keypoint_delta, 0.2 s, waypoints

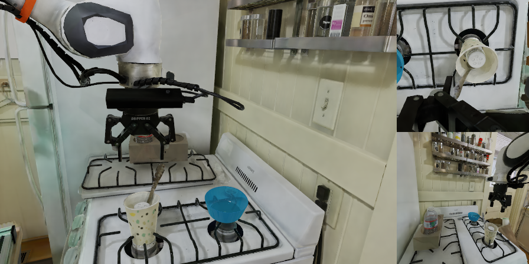R -118 260 544, -1 100 0, -98 -1 -22, 87. Camera 511, 1 32 95, 100 -4 0

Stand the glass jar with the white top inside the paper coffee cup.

R498500499501500501501500501
